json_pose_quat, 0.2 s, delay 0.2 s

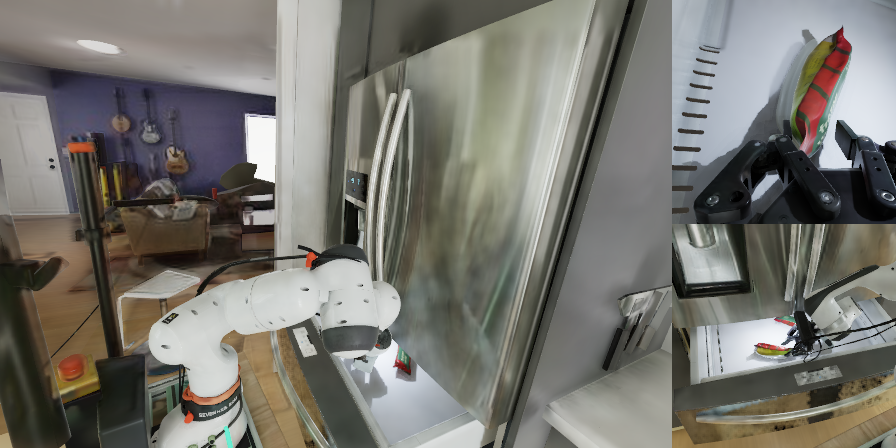R 558 103 -168, 34 62 -71, 94 -18 29, 48. Camera -84 -608 594, 54 80 -25, 83 -55 7
{"arm": {"position": [0.558, 0.103, -0.168], "rotation": [0.122, -0.675, -0.630, -0.364], "gripper": 0.048}}

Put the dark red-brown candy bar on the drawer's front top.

{"arm": {"position": [0.544, 0.099, -0.161], "rotation": [0.127, -0.654, -0.656, -0.355], "gripper": 0.008}}
